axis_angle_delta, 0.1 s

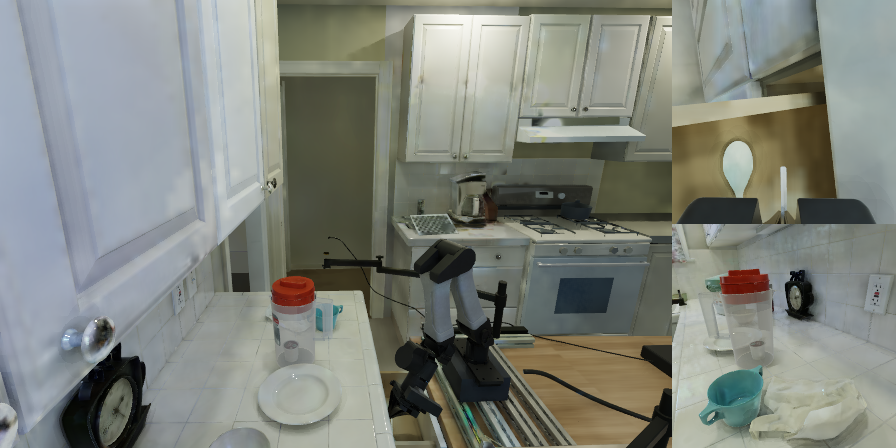R 272 77 109, 54 26 -80, 84 -16 52, 2. Camera 464 861 871, -6 -96 -26, -100 6 0

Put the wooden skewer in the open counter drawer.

position: 1.3 0.5 -0.2; rotation: 0.38 -0.92 0.12 5.0; gripper: 0.0
